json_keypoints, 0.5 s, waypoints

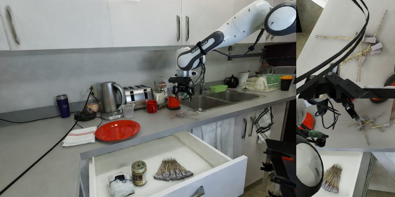R 655 -214 113, 0 -3 -100, 100 -7 1, 89. Camera 368 707 383, 51 -83 -24, -86 -51 -7
{"arm": {"points": [654.1, -210.7, 233.1, 600.5, -210.1, 112.8, 708.9, -217.6, 113.5]}}

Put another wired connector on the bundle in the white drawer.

{"arm": {"points": [660.1, -207.6, 234.3, 605.8, -202.8, 114.3, 714.3, -212.3, 114.3]}}
